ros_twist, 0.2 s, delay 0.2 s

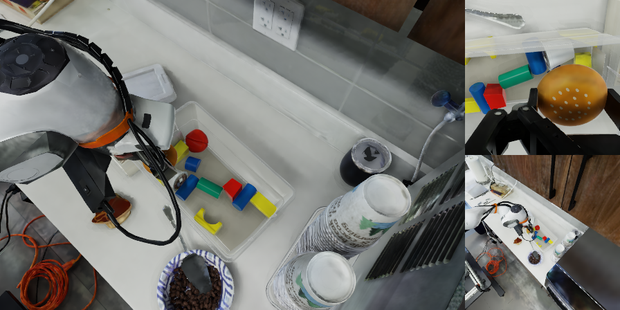R 699 -241 162, 24 3 -97, 20 98 8, 69. Camera 577 -527 707, 35 29 -89, 63 -78 0

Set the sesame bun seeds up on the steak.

twist: {linear: {x: -0.139, y: 0.074, z: -0.173}, angular: {x: 0.02, y: 0.02, z: -0.02}}
gripper: {position: 0.029}
